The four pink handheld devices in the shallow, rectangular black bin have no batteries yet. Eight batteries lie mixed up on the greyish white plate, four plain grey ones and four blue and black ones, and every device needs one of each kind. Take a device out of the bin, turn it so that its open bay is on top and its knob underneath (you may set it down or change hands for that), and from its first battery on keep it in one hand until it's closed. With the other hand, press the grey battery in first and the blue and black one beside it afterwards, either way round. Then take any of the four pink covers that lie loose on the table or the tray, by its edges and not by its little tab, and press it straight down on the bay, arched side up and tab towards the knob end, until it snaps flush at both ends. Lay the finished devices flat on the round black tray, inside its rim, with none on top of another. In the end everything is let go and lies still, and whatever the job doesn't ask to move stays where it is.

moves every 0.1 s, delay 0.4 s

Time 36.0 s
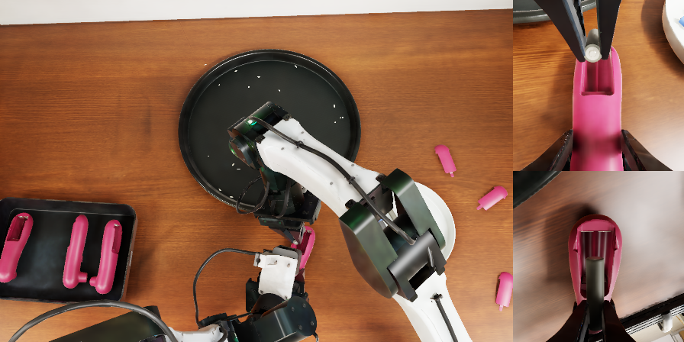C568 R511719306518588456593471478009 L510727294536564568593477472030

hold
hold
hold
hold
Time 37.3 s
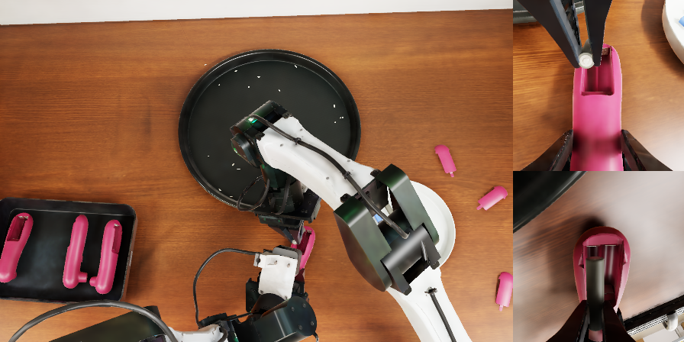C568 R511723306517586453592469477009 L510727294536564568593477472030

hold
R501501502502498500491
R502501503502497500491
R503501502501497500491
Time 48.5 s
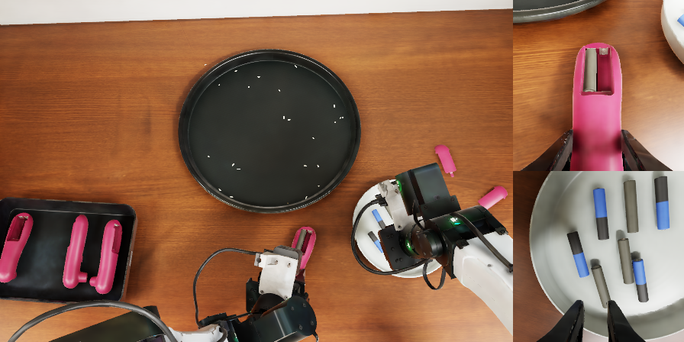C568 R559716304490596525593499538018 L510727294536564567593477472030

R497512498497494501500
R497506498499497501500
R498501499
R498501499
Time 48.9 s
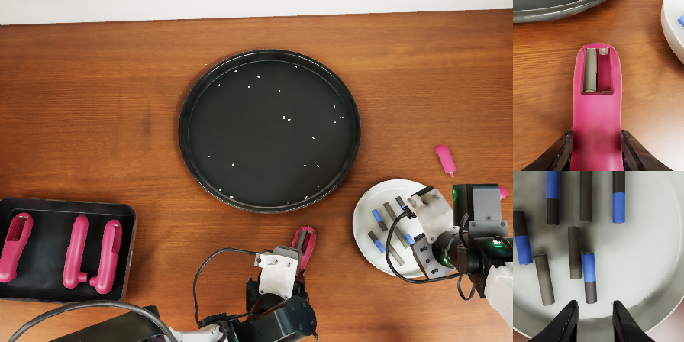C568 R566721305488595528587497548023 L510727294536564567593477472030

R498501499
R498501499
R498501499
hold
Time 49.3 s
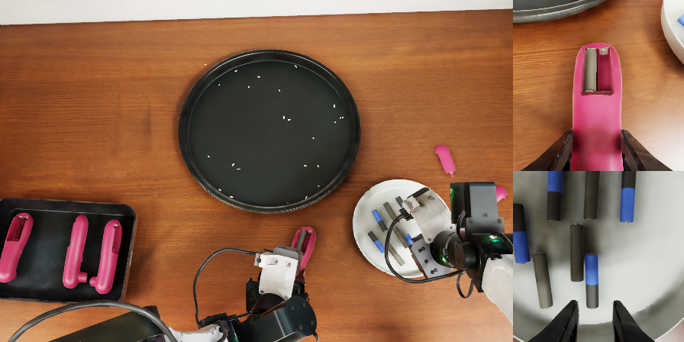C568 R566723305487595527586497550023 L510727294536564567593477472030

hold
hold
hold
hold
R501505499498500500500
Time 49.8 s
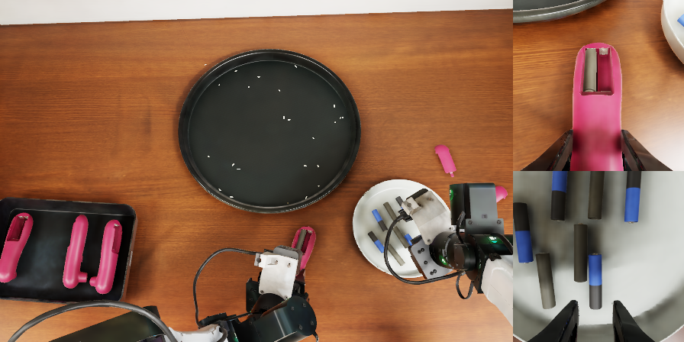C568 R566723304486595527586498551023 L510727294536564567593477472030

R502511499496499499500
R502516498495499499500
R501517498494500499500
R501514498495500499500
R501512499496500499500
R501507501
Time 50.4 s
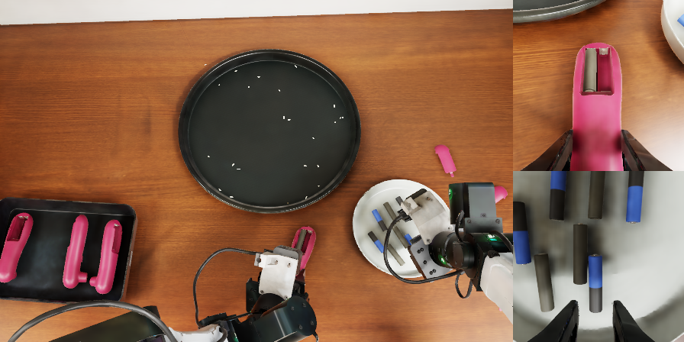C568 R566726304486596524586499552023 L510727294536564567593477472030

R501505500
R501503500
R501502500
R501502499
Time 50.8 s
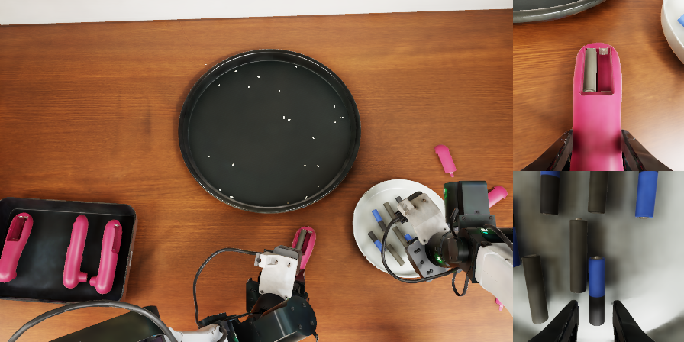C568 R566729304486597521586501552023 L510727294536564567593477472030

R501502499
R501502499
hold
hold
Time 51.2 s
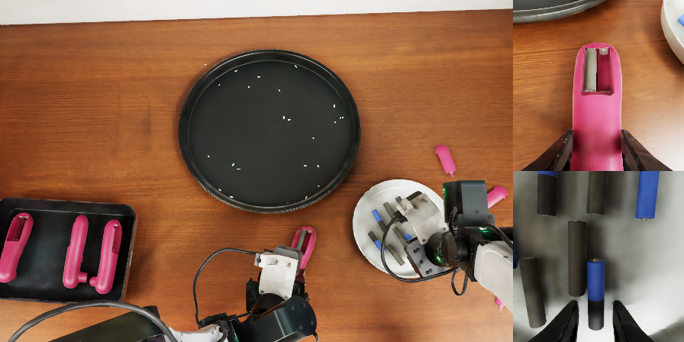C568 R566730304486597520586501552023 L510727294536564567593477472030

hold
hold
hold
hold
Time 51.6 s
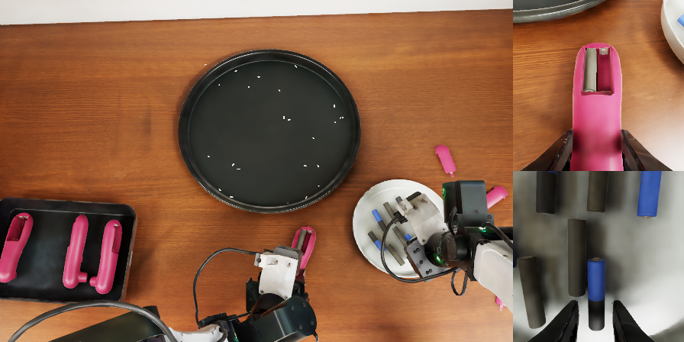C568 R566730304486597520586502552023 L510727294536564567593477472030

hold
R500500500500500500477
R500500500500500500477
R500500500500500500491
